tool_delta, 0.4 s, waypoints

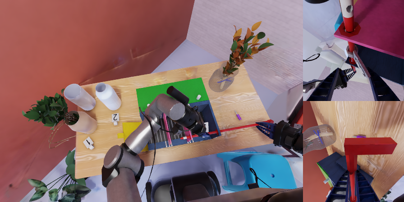R 500 749 154, -41 70 58, 12 68 -72, 12. L 227 708 132, 69 70 -19, -16 39 91, 61. Camera 895, -5 93 37, 100 5 0

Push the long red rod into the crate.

R500500500500500500488 L500500483500500500501
